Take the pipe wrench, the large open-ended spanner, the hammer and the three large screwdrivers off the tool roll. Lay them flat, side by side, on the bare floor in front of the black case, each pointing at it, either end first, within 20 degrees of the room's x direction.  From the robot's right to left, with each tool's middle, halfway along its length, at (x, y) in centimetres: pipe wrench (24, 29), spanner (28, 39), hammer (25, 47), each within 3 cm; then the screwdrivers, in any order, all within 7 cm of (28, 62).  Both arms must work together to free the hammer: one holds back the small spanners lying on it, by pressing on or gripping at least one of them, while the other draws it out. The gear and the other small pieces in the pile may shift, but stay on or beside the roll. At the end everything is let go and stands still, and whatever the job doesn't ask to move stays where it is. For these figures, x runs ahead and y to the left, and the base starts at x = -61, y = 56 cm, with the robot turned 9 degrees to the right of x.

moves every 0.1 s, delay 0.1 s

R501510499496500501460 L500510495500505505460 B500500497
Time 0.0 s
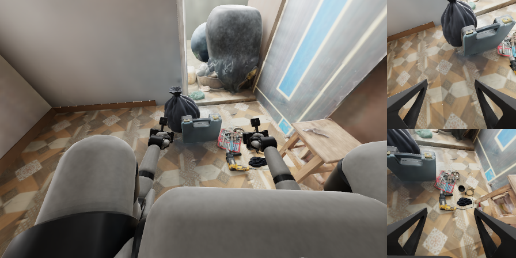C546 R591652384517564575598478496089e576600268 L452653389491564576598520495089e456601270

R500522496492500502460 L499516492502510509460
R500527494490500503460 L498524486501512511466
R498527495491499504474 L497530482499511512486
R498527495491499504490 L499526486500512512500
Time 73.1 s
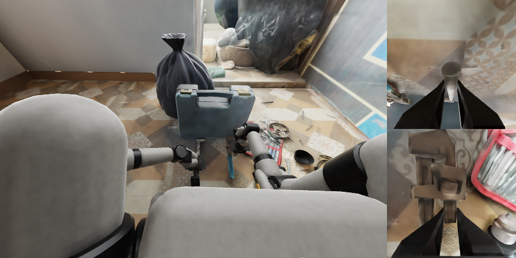C546 R563670363499599515600501499022e564595284 L506669339514596525401514503021e437568290

R489517504e487500504 L499515497
R491518502e487499504 L498517497498499500490
R488516501500499503490 L498518496497499500490
R490511501500499503490 L498517496
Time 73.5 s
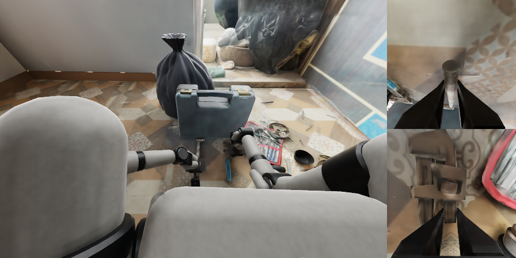C546 R561678362501599515600500499022e561594285 L506675338514596522401514503021e440571290

R493505504 L498517496498500500490
R494501505502500501514 L498511496498500500520
R493499503501500502509 L498505497498500500520
R493499501500499502508 L498502499499499500518
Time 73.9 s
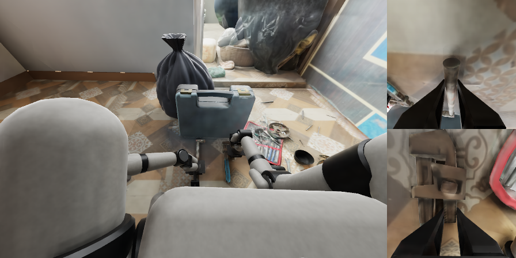C546 R562678365500598518600500499030e561593286 L506678337514597521401514504037e441573290

R494503497 L497502500
R493507493 L497502500
R494507492 L498502499
R495505495 L498502500
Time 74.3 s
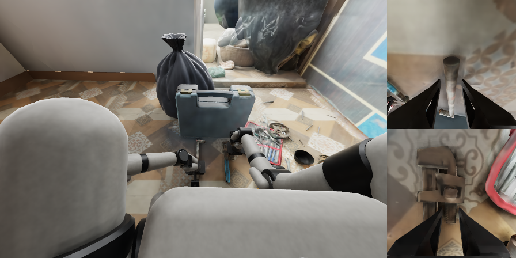C546 R561677366500598518600501499030e561593286 L506678337514597521401514503040e441573290

R497497495 L498493501
R498487497 L498485501
R499477497 L499474502
R500471497 L499467505
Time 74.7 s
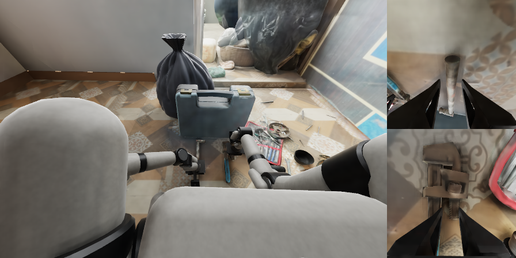C546 R559672364497598517600503500031e560594285 L506673338515597520401515502040e439570290

R503468497 L499471503
R503469496e497507492 L499479499
R502481495e496505494 L499490497
R499491497 L500498496
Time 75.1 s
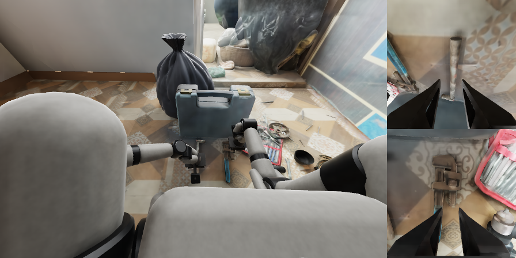C546 R561659364500598518600500499031e560596282 L506663340515596522401515501040e436565291

R497495497 L500501495
R498494498 L501501496
R498494499 L501501496
R498497498 L501500496
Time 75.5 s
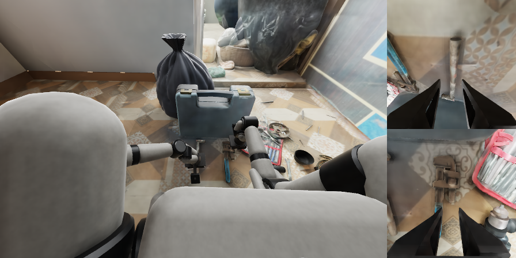C546 R561657364500598518600501499031e560597282 L505663340514597521401514502040e435565291

R498500498 L501500497
R498501498
R498501499
R498501499
R499501499
R499501499
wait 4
R509499498501502500500 L490499501
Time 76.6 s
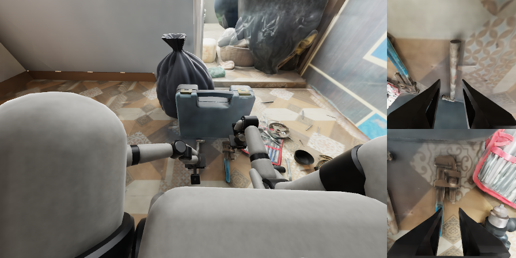C546 R560657363499598517600501499031e561597281 L506663339514597521401514502040e434564290

R519497496501503500500 L481497501
R530496494502504500500 L469495503500498501500
R543496492502505498500 L466494503
R539496493502505498500 L469494503500498500500
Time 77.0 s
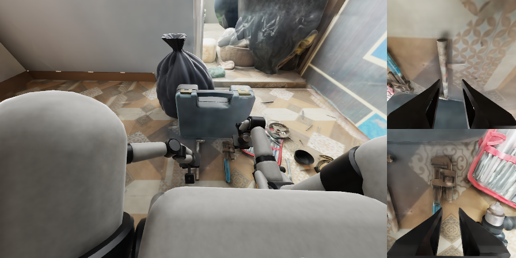C546 R568655362497598520600504496031e565598278 L495662339512597521401513501040e431560289

R538496493502504498500 L468494503
R538495493502504499500 L468493503501499500500
R542495492502505499500 L465493504501498501500
R541497492502505498500 L464493505
